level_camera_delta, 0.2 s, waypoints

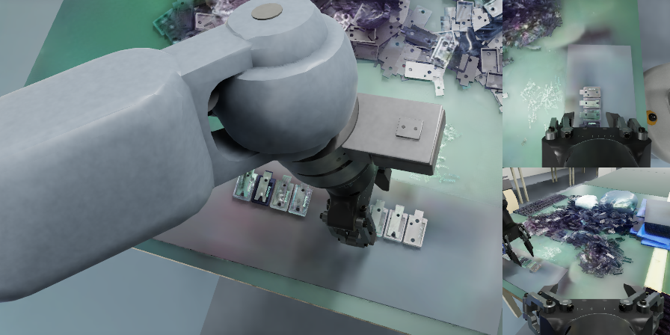R 327 535 -19, -16 58 80, 98 0 20, 103. L 80 673 144, 30 95 -9, -28 0 -96, 54. Camera 697, -7 96 28, 100 7 0

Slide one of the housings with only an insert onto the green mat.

L499508500500500500501
